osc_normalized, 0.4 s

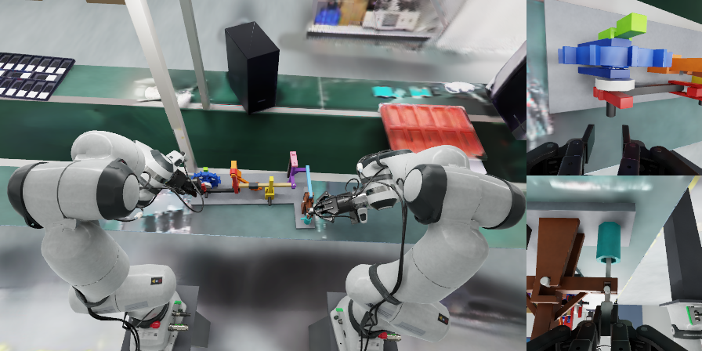R 370 -194 124, -6 86 -50, -100 -8 -1, 13. L 431 275 118, 3 -50 -87, 5 -87 50, 33. Camera -132 6 1185, 53 0 -85, 4 -100 2

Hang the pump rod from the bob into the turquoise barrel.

[-0.004, -0.001, -0.004, 0.000, 0.000, 0.000, 0.99, 0.000, 0.000, 0.000, 0.000, 0.000, 0.000, 0.26]
